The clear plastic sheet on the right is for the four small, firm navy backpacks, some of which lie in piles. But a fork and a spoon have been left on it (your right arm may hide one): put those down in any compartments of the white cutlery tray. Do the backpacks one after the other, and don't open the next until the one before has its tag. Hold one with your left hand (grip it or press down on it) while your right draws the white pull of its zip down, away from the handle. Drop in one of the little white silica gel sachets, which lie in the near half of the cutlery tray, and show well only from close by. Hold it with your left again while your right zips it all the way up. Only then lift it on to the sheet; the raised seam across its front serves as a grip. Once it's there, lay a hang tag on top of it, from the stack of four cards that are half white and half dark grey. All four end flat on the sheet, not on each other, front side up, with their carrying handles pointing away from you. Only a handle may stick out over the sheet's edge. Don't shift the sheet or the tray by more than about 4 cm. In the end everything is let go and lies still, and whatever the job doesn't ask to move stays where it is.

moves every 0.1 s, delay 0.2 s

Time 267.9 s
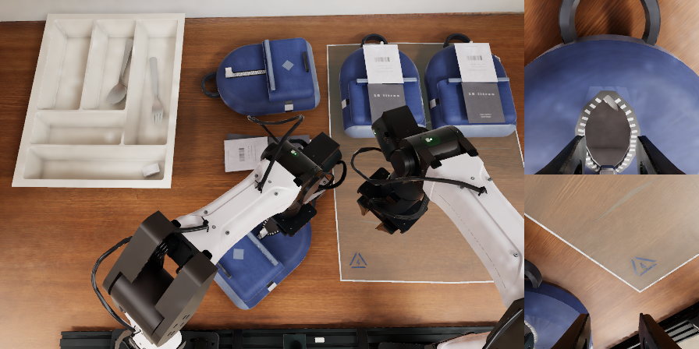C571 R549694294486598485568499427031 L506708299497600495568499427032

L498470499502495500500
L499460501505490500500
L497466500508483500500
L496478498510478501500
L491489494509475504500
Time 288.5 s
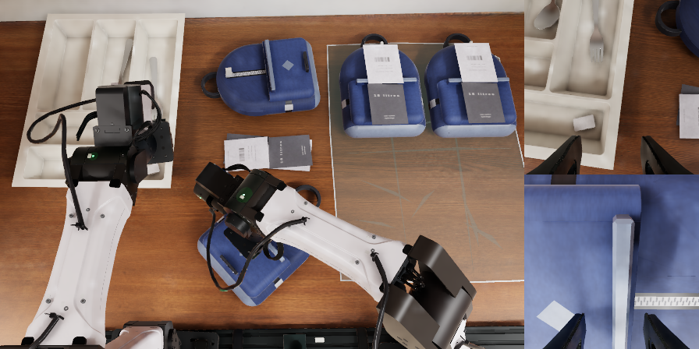C571 R496704290501600501573499568037 L447677331496583556600499510037

hold
R501500501500501500463
R501500500500500500463
R500500500500500500486
R500500500500500500492
R500500500500500500492
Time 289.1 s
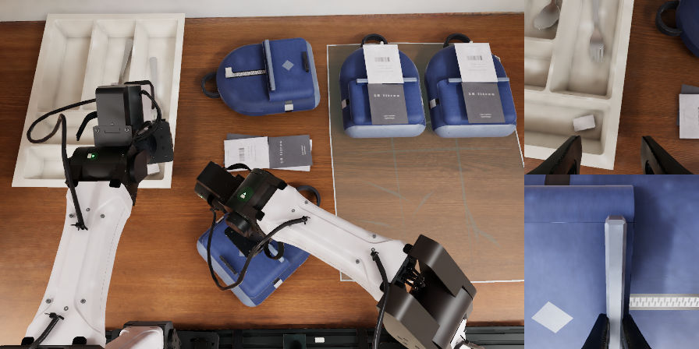C571 R496704290501600501573499568009 L447677331496583556600499510037

R500500500500500500492
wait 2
R500490500500498500492
R500481499500497500492
R509471500500493501492 L506501505
R518462502501489502492 L511502509
R517459504503489504492 L512503511
R524462503504489506492 L519506518
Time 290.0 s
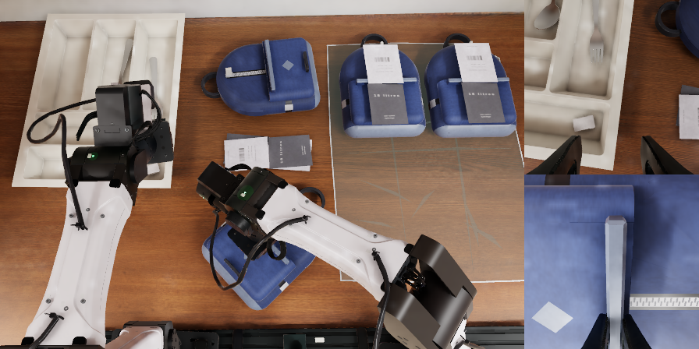C571 R499703289505600498572498570009 L447677331496582556599498510037

R531470500505488506492 L525507523
R540479498503488504492 L530508527
R528483500503490504492 L520506520
R527484501504490505492 L520506521499497501500
